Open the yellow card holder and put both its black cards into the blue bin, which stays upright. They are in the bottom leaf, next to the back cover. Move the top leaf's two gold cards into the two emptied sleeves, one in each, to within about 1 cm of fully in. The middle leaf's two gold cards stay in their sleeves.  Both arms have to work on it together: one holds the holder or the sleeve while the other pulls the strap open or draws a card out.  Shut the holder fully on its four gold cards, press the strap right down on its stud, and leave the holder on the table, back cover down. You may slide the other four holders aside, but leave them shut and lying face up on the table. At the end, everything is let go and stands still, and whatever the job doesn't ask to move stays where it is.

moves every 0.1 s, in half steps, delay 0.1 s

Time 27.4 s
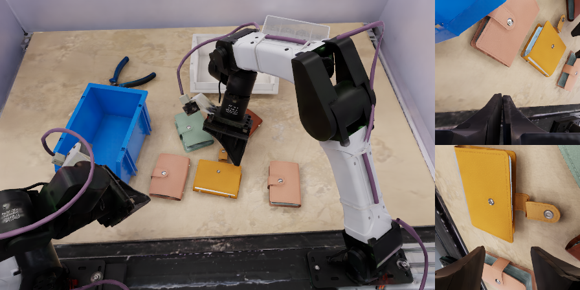C558 R512666341475582449520556580049 L464654311534570563568435535000

R497488496
R498490499
R499492502
R498494504
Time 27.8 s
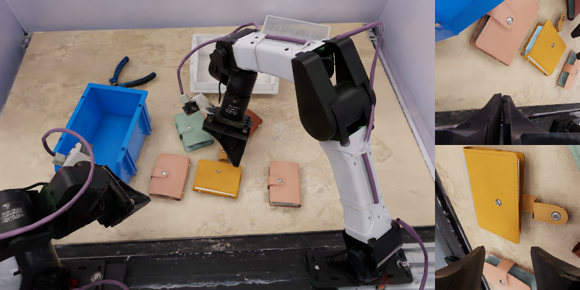C558 R512665339474581447520558579049 L464654311534570563568435535000

R500494504
R500494504
R500494504
R500494504
R500494504
R500496504
R500496504
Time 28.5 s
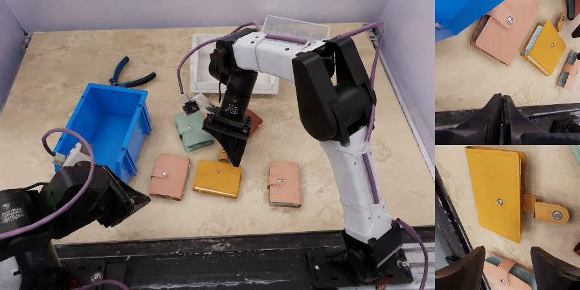C558 R512665339474581447520558579049 L464654311534570563568435535000

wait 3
R497516492
R497528485
R497532480
R495534475
